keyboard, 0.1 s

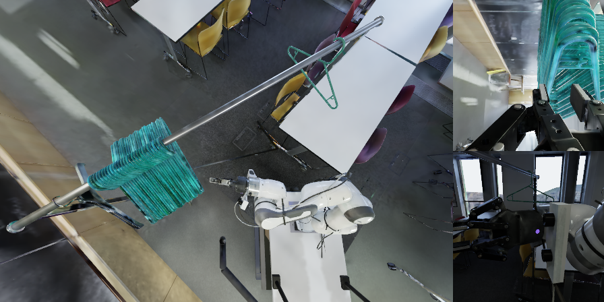R -67 690 -7, -99 1 15, -2 -100 -1, 30. Camera 1329, 0 98 19, 100 0 0

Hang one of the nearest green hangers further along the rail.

-
